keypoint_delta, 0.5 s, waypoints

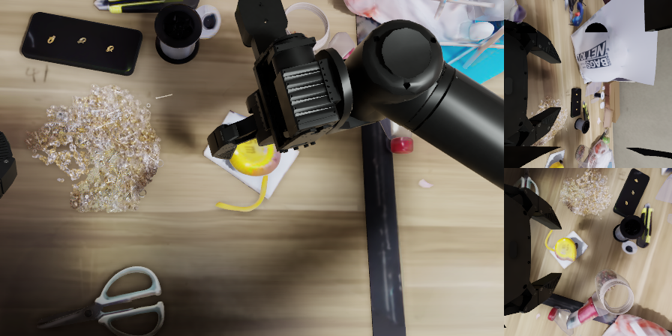R 131 791 227, -2 100 3, 96 1 29, 108. L -249 729 215, 9 55 83, 100 -1 -10, 108. Camera 861, 14 96 23, 99 -14 0

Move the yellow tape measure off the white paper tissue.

R490502504501501498505501484
